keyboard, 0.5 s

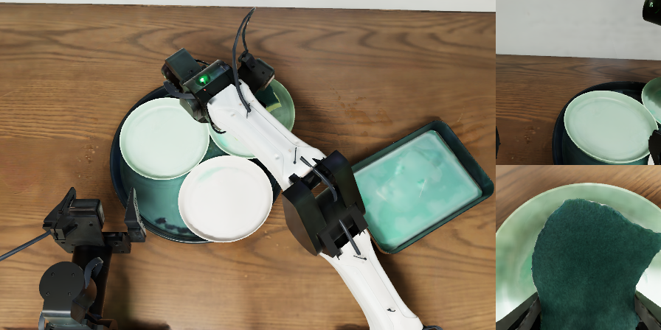R 10 819 429, 38 82 43, 79 -4 -62, 53. L -231 726 218, 1 14 99, 100 -2 0, 95. Camera 901, 1 94 35, 100 -1 0

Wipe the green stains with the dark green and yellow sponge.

R> x41
